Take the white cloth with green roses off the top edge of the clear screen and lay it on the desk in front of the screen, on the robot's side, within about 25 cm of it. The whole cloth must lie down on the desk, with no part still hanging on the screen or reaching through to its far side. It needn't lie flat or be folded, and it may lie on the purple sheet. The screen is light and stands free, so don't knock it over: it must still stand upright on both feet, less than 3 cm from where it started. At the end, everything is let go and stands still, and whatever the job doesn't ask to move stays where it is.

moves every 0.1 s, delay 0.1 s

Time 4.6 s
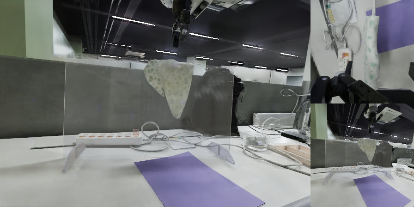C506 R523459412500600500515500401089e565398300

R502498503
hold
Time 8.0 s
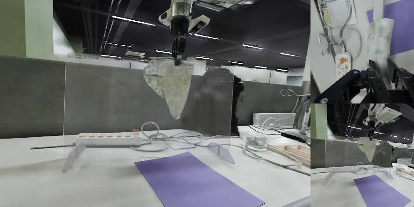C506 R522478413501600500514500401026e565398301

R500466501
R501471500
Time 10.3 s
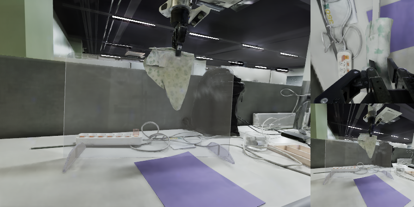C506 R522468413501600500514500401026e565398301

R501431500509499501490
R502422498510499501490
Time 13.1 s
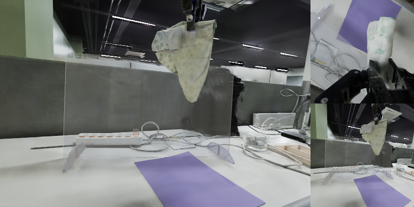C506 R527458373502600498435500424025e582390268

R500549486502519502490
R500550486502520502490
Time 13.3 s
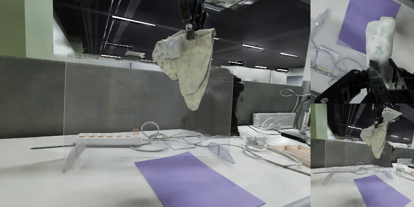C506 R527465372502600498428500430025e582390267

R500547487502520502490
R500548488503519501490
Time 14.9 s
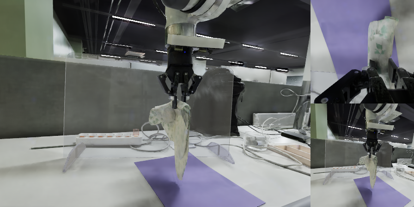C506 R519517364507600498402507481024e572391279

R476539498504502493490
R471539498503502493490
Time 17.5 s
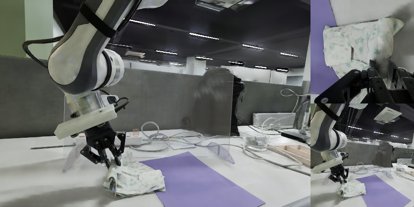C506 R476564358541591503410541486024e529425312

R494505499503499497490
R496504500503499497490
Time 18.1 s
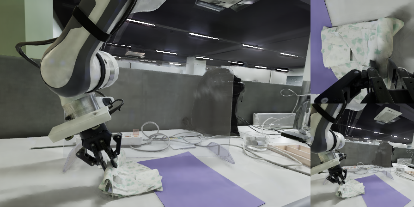C506 R473565357542591503410542486024e527427313

R501501499503499498490
hold
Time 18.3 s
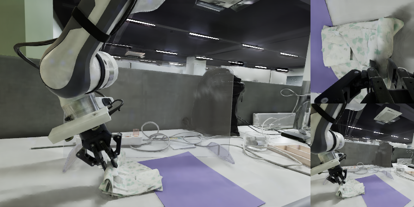C506 R473565358543590505411543487024e527427312

hold
hold
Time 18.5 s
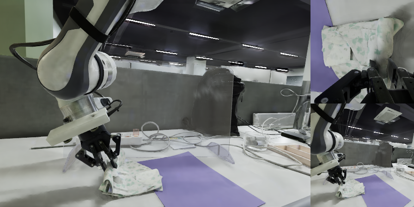C506 R473565357544590506411544487024e526428312

hold
R501499501500501500539
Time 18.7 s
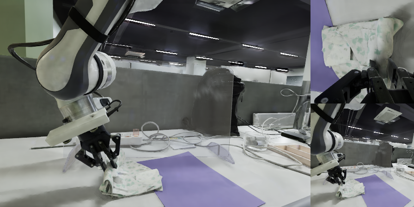C506 R473565357544590506411544487024e526428311

R500498500500500500539
R499492499499500500540
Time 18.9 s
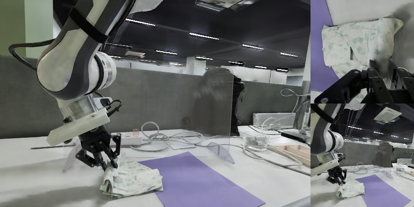C506 R474565358544590506411545487029e526428311

R498486499499500501540
R497470499499500501540
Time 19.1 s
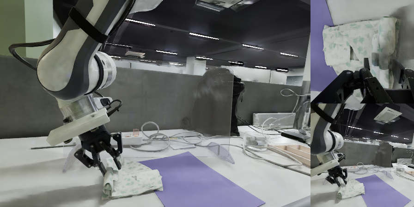C506 R474565358544589506411545487046e526427311

R496455497499500501538
R495444495499500501530
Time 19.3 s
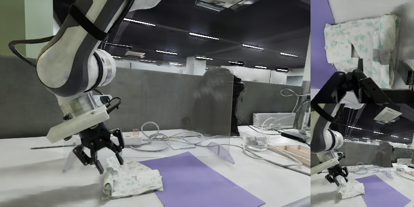C506 R473562359544589507411545488063e527426311

R495440492498499501521
R496450490497499501512
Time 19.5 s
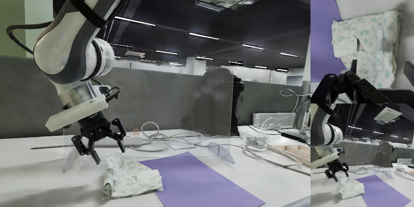C506 R472555360545589509412546489081e528423309

R498462489496499501500
R500479489495499501500
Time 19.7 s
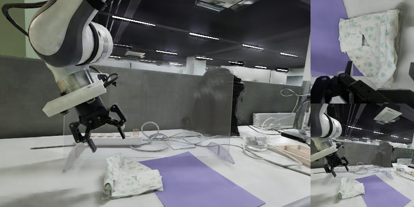C506 R472547360545589510412546490089e530420307

R501490489494499502500
R501497490494499502500
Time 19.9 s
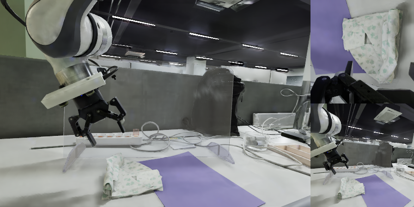C506 R471543360545589510412546490089e531418306

R501498490495499502500
R501498491495499501500
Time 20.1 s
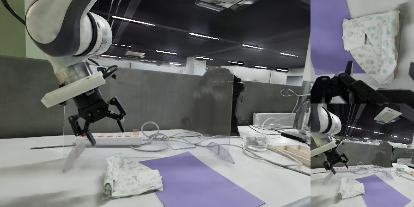C506 R471543359545589509412546490089e531418306

R501498491495499501500
R501498492496499501500
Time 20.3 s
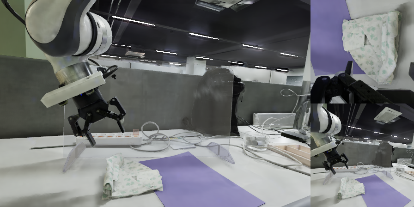C506 R471543359545589508412545489089e531418306

R502497495497499501500
R502497497
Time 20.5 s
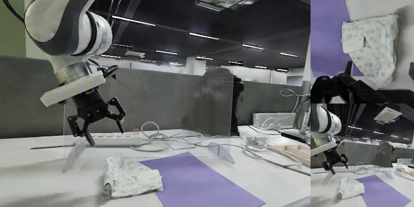C506 R471543358544589506411545488089e531418306

R502498498
hold
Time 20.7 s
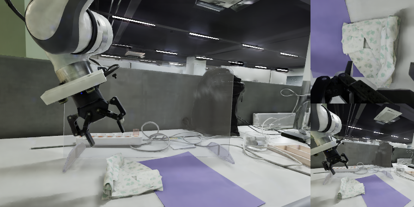C506 R471543357544590506411544487089e532417306

hold
hold
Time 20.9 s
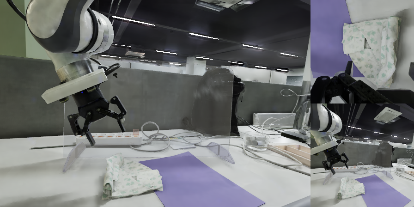C506 R472542357544590506411544487089e532417306

hold
hold
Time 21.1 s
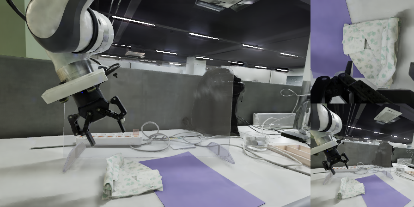C506 R472542357544590505411544487089e532417306

hold
hold
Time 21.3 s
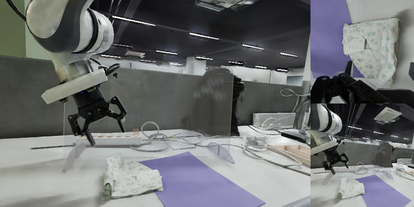C506 R472542357544590505411544487089e532417306

hold
hold
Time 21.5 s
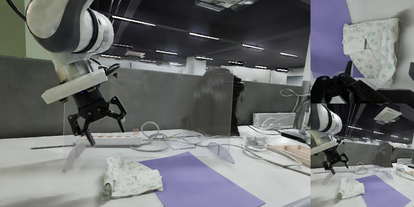C506 R472542357544590505411544487089e532417306

hold
hold
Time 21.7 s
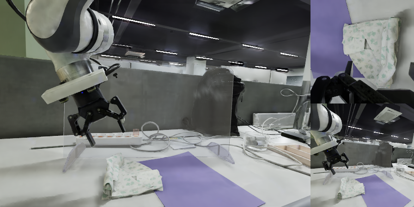C506 R472542357544590505411544487089e532417306

hold
hold
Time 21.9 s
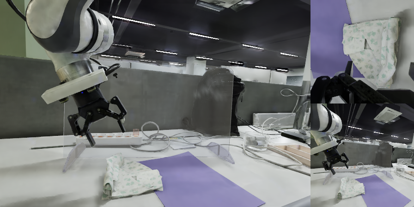C506 R472542357544590505411544487089e532417306

hold
hold
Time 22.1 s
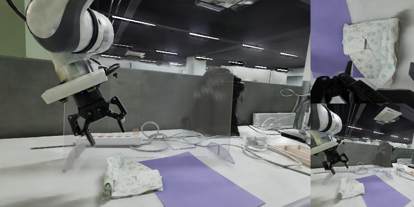C506 R472542357544590505411544487089e532417306

done
